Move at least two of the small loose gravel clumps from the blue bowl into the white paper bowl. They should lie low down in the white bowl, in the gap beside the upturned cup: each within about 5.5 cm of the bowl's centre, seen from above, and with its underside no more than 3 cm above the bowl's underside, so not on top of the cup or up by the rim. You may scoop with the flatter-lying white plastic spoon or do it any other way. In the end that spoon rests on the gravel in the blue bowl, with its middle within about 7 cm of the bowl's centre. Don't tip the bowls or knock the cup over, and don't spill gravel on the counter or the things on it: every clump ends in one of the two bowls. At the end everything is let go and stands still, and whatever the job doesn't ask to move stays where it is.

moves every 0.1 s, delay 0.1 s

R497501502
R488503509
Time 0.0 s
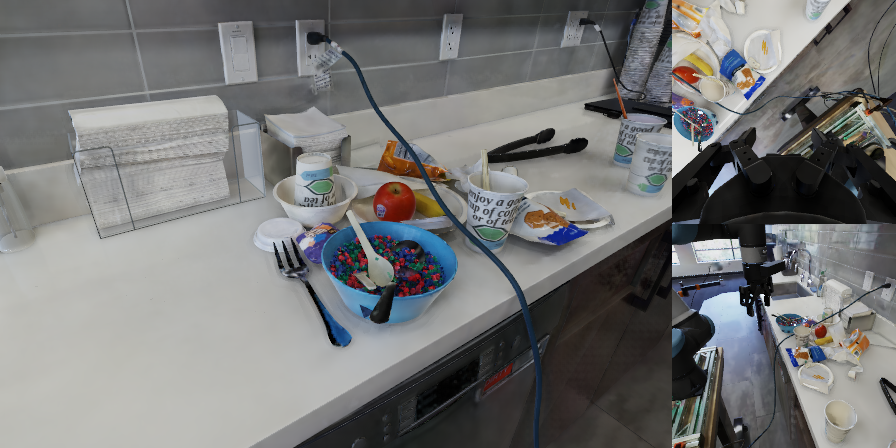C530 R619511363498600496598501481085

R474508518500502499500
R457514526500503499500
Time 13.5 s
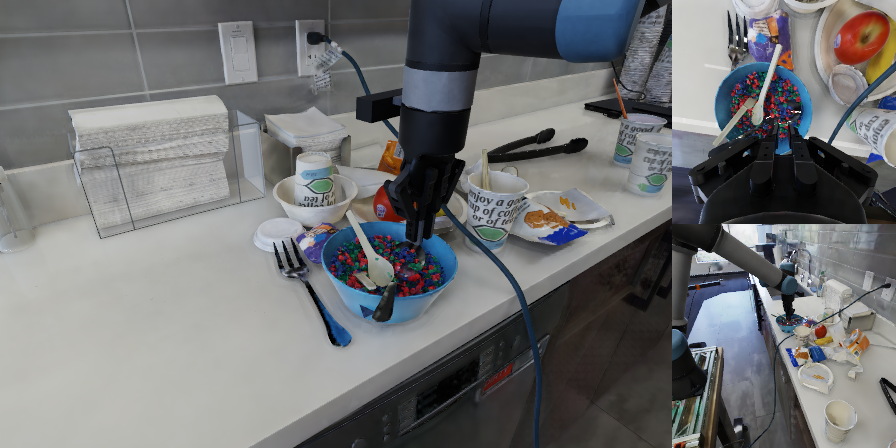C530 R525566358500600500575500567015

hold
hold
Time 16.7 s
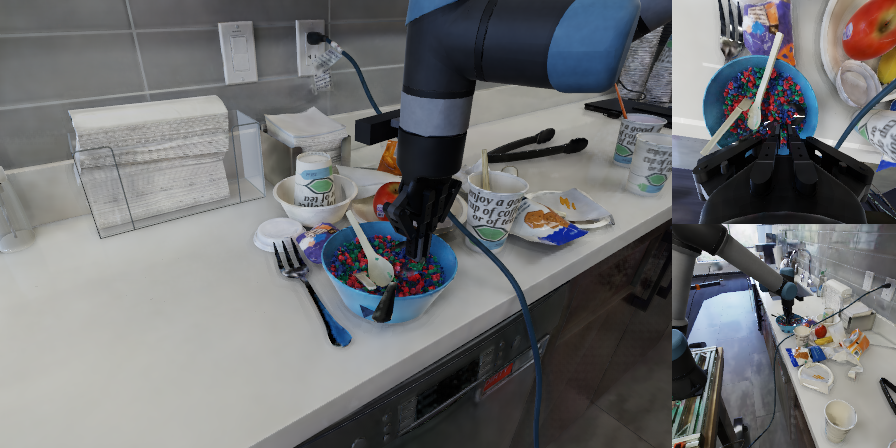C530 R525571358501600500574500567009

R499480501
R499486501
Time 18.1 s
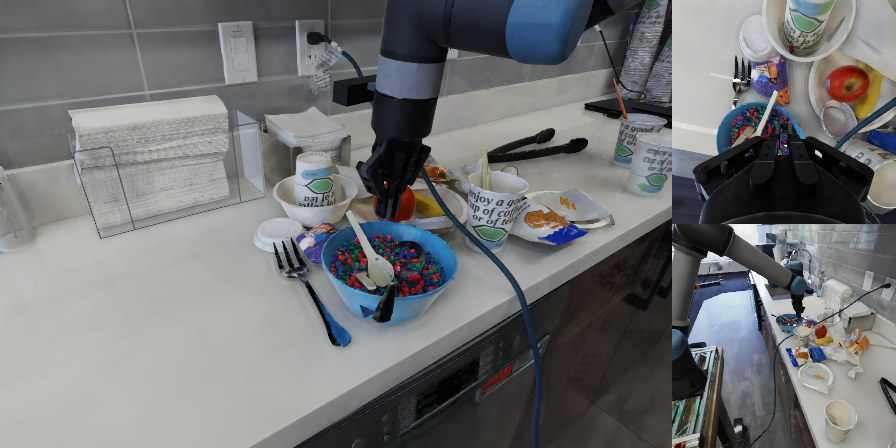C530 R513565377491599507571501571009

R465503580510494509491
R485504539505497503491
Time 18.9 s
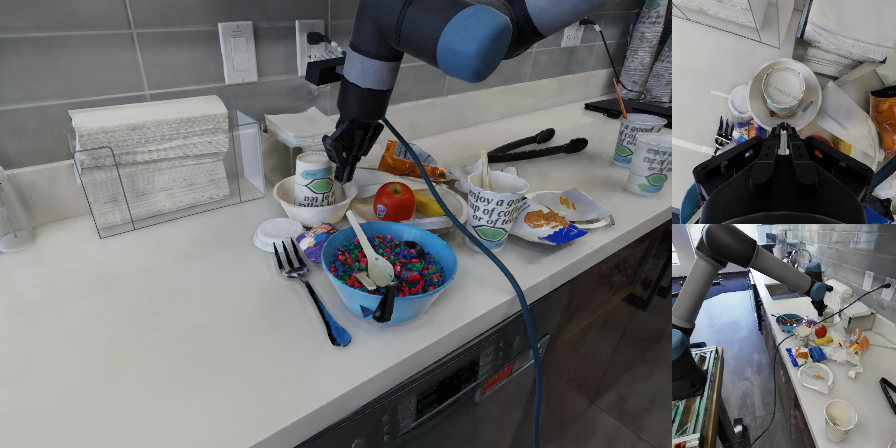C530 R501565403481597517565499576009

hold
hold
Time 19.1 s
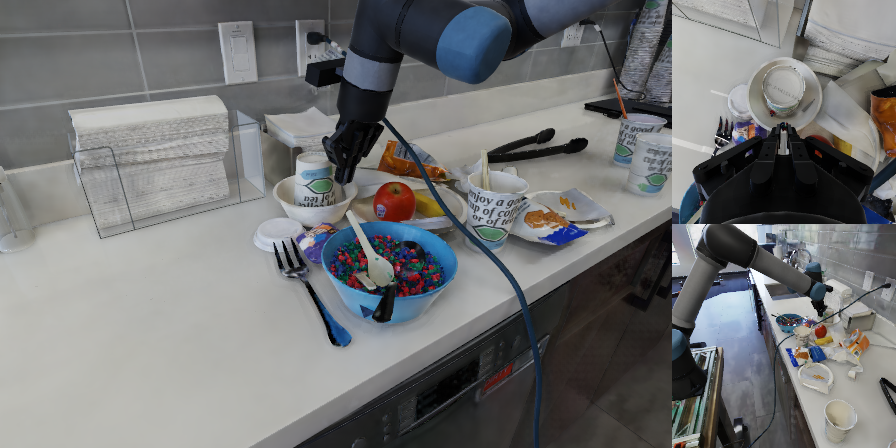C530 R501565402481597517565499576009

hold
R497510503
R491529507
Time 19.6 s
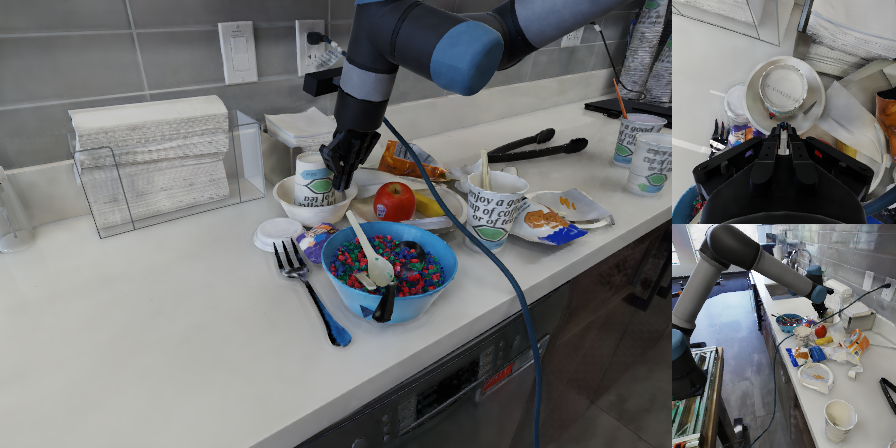C530 R500571404481597517565499576009

R498508501
hold
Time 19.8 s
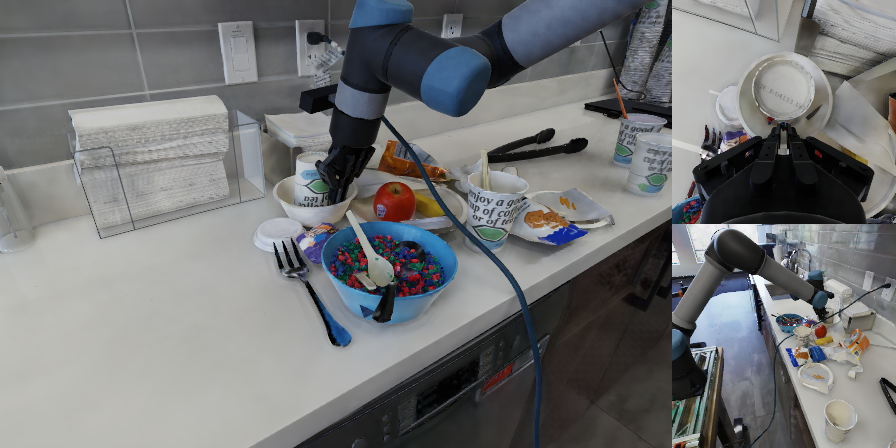C530 R499575405481597517565499576009

hold
hold
R499499500500500501514
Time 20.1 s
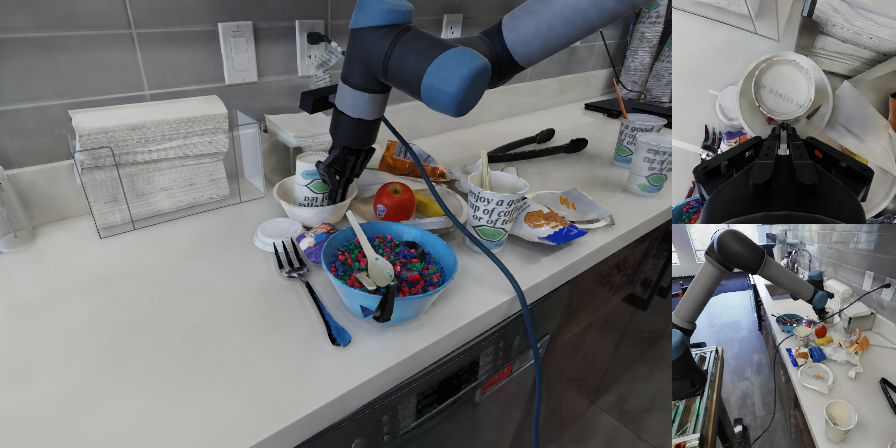C530 R499575405481597517565499576009

R499499500500500501507
R500499500500500500507
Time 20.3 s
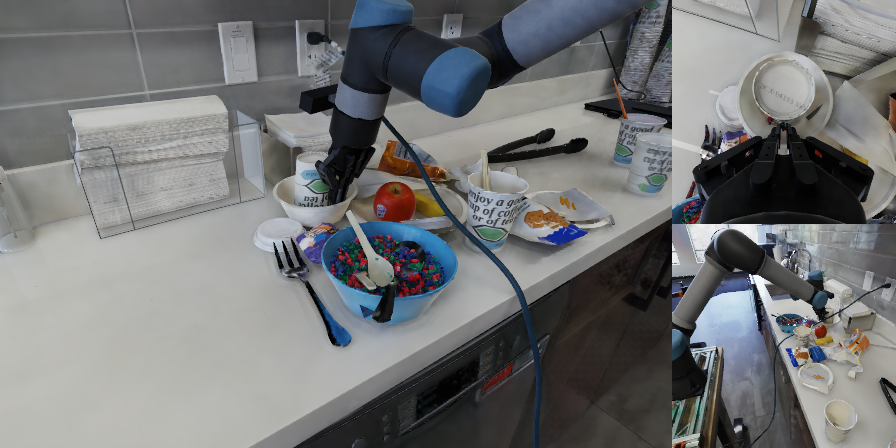C530 R499575405481597517565500576013

hold
hold
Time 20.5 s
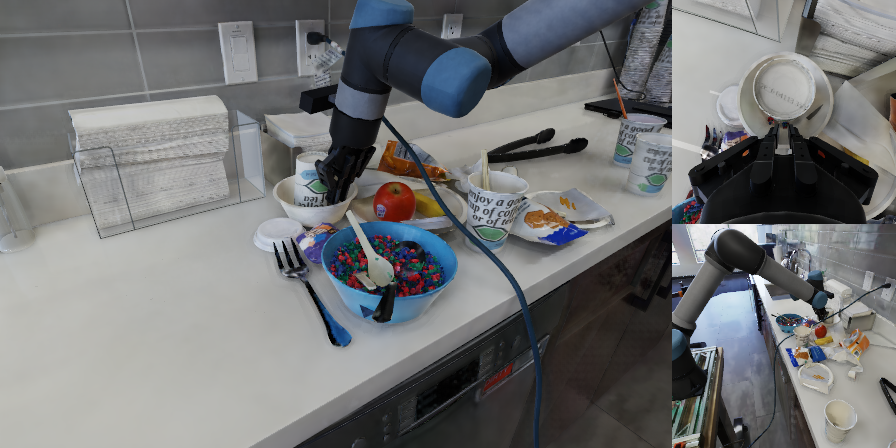C530 R499575405481597517565500576016

hold
hold
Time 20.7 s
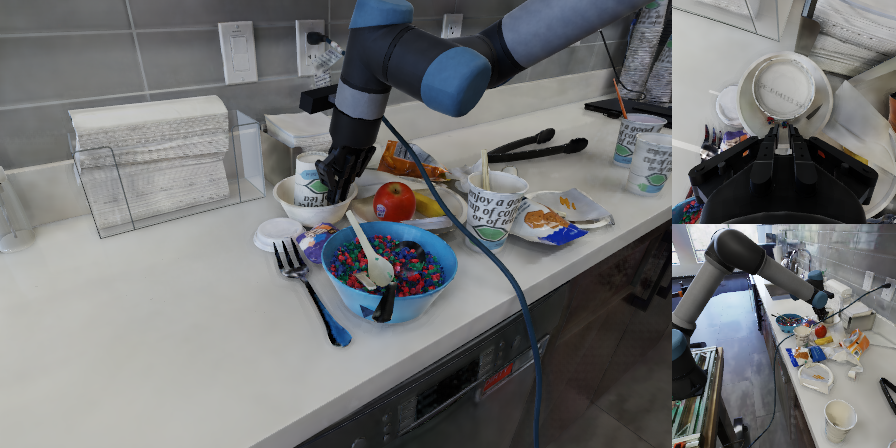C530 R499575405481597517565500576016

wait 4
R501494499
R502489498
R503484497
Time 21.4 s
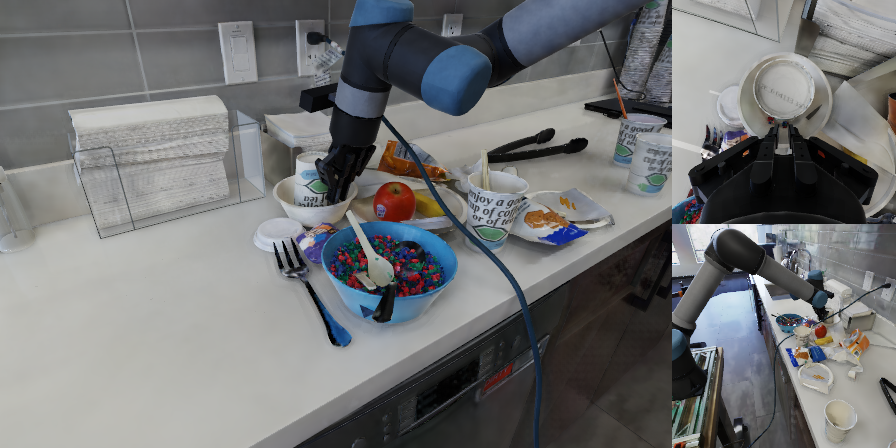C530 R499574405481597517565500576016

R503484497
R504484497
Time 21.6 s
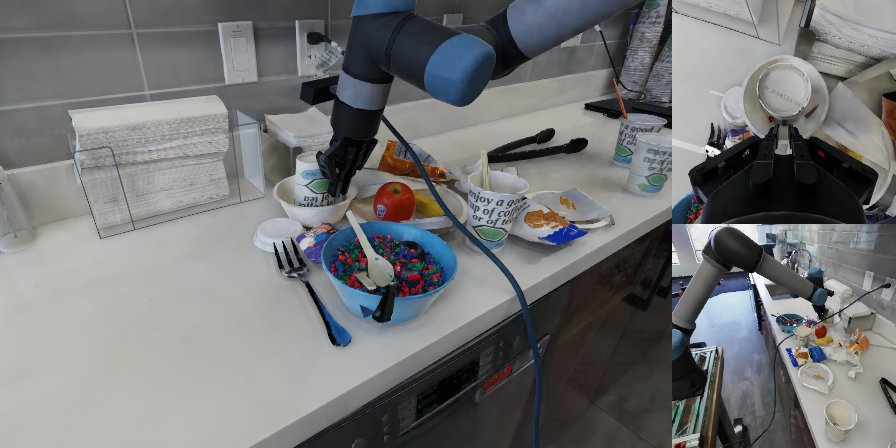C530 R499571404481597517565500576016

R504485497
R504487497
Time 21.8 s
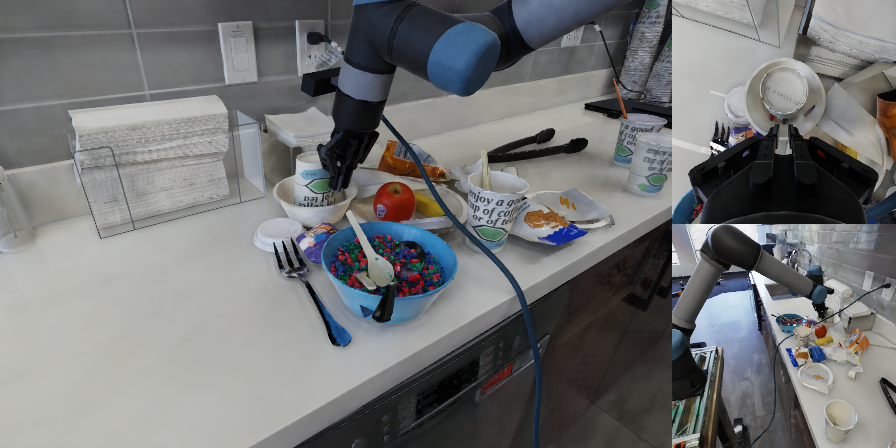C530 R500568404481597517565500576016

R503487497
R504486497
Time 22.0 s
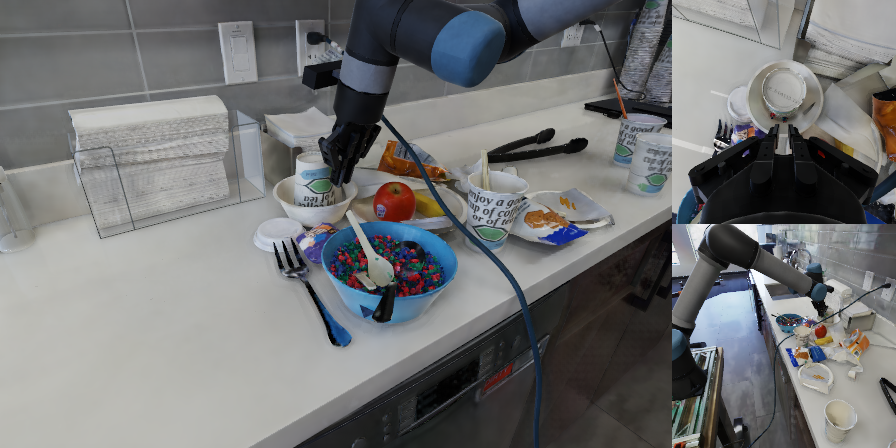C530 R500565403481597517565500576016

R504485497
R503490498
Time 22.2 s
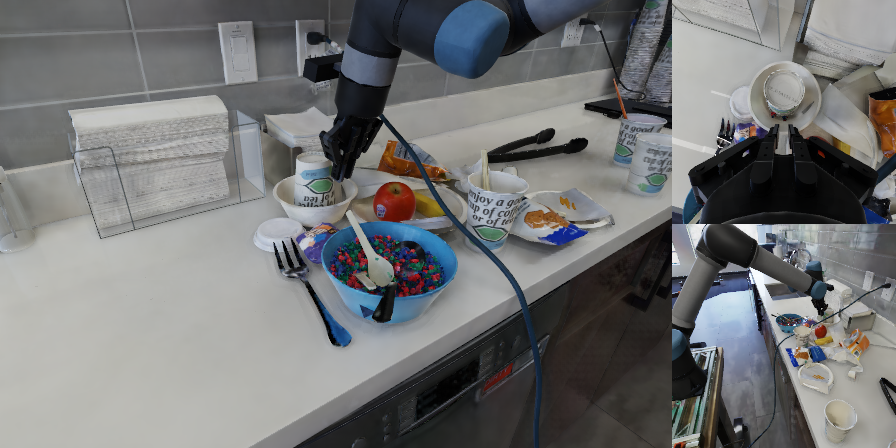C530 R501563403481597517565500576016

R503491498499500500540
R503489497499500500540
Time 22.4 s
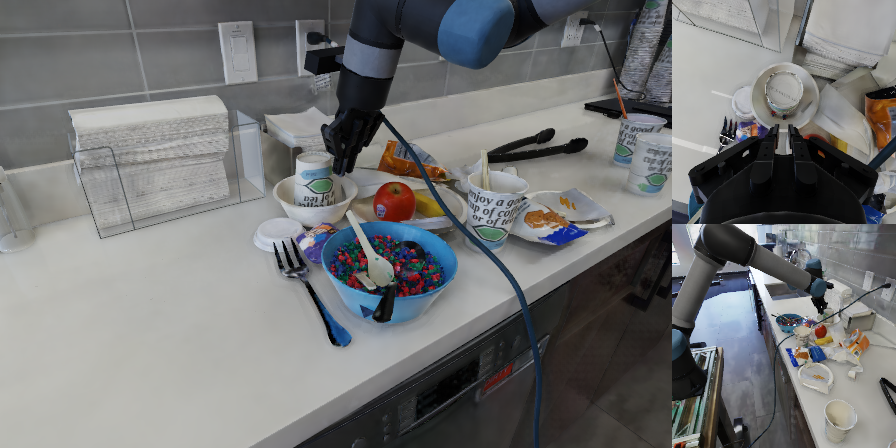C530 R501561402481597517565500576017

R504484497500500500540
R504484497500500500540
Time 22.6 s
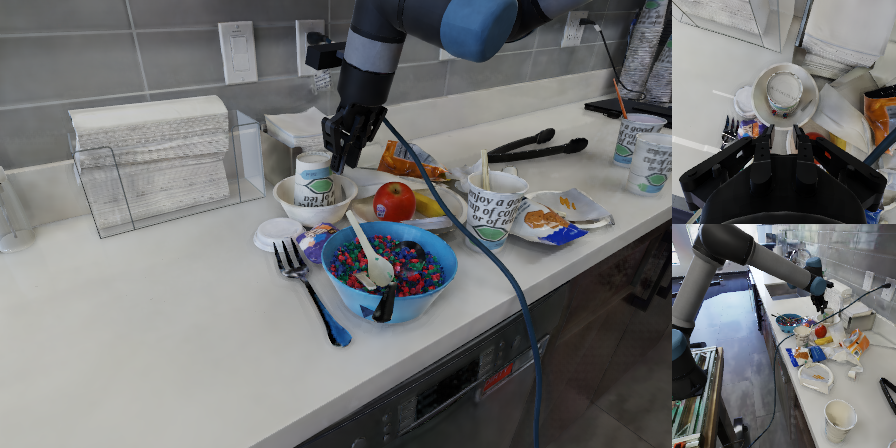C530 R502558402481597517565500576036

R503488498500500500540
R502494498500500500532
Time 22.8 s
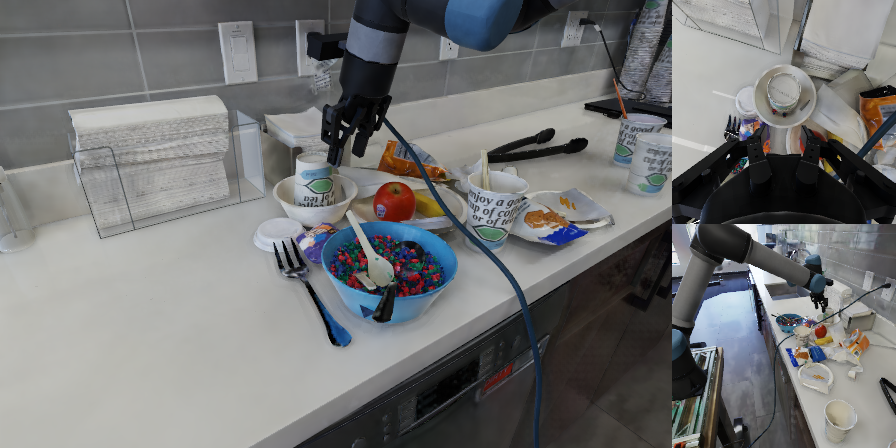C530 R502556402481597517565500576053

R501499500500500500520
R501500500500500500508
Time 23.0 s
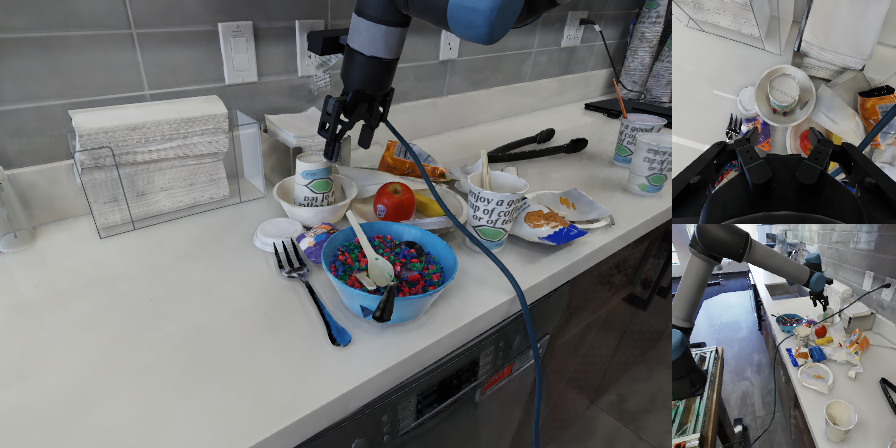C530 R503555401480597517565500576081

hold
hold
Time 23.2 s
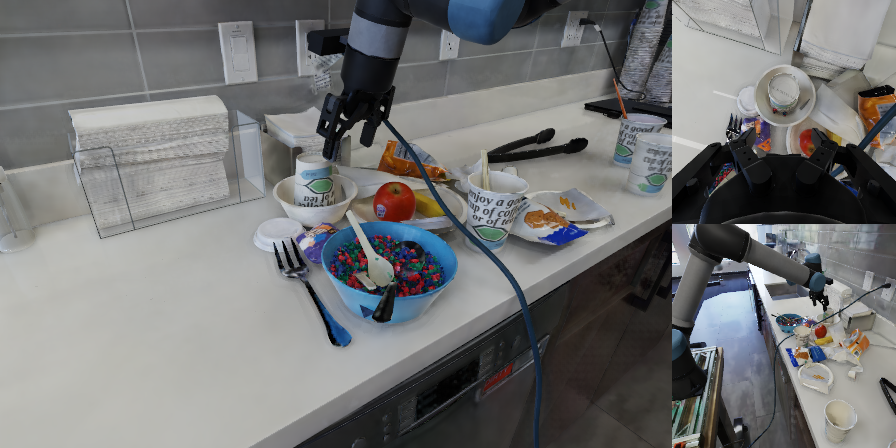C530 R503554401480597517565500576085

hold
hold
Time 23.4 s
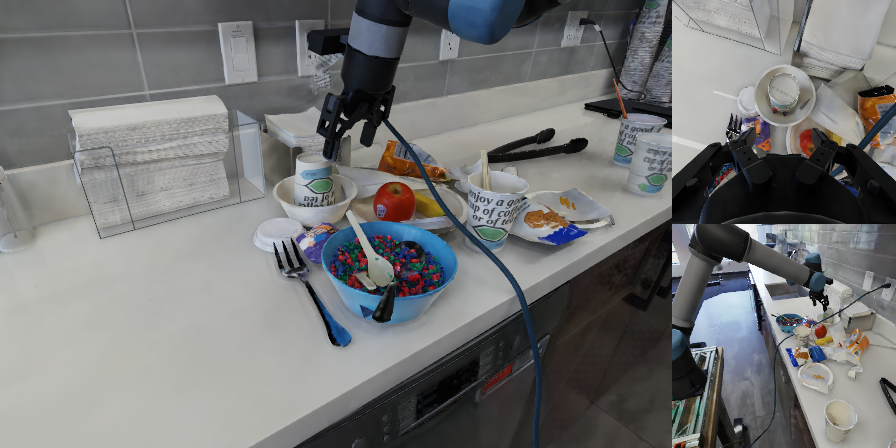C530 R503554401480597517565500576085

hold
hold
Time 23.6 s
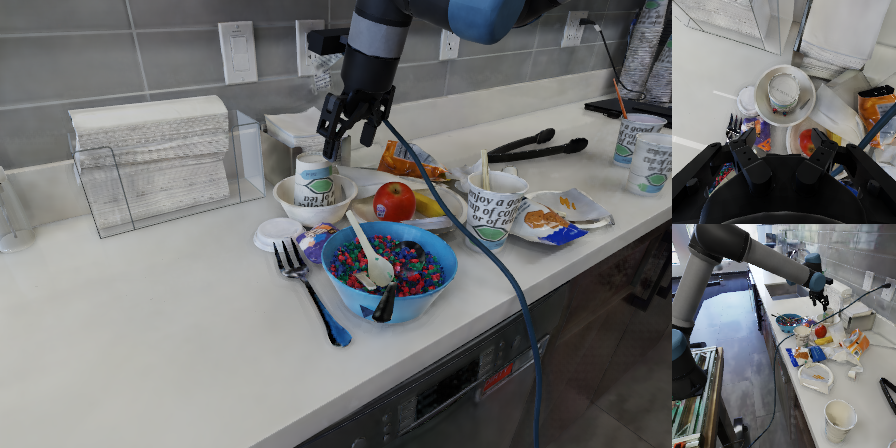C530 R503554401480597517565500576085

hold
hold
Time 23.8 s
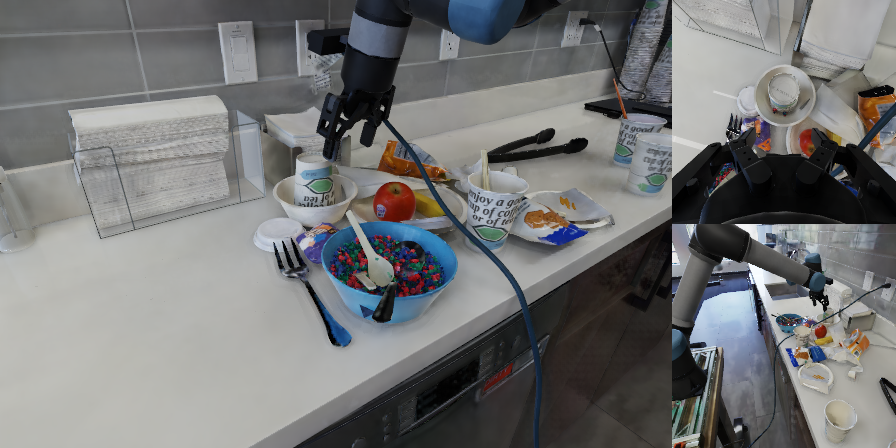C530 R503554401480597517565500576085

hold
hold
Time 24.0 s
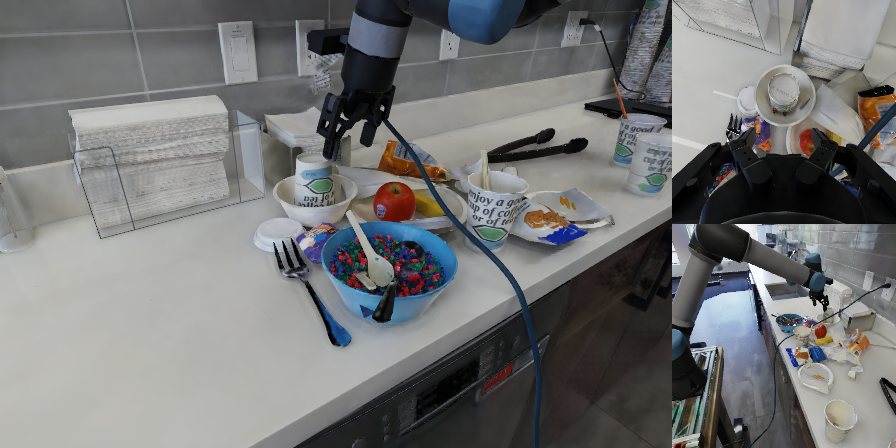C530 R503554401480597517565500576085

hold
hold
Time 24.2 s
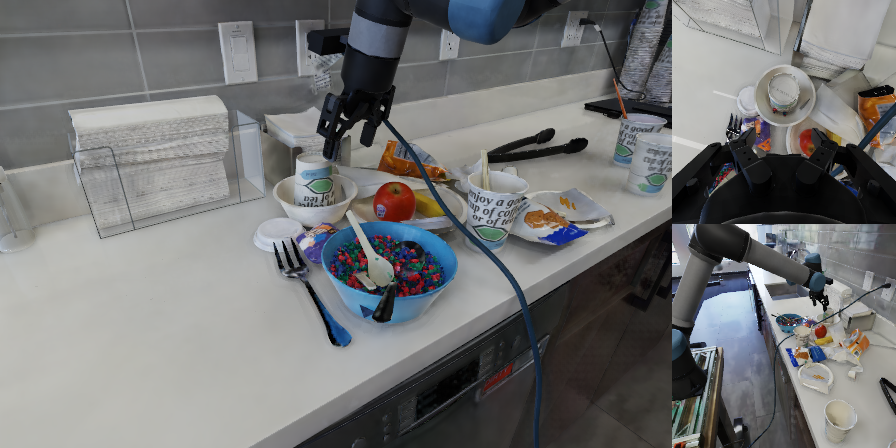C530 R503554401480597517565500576085

done
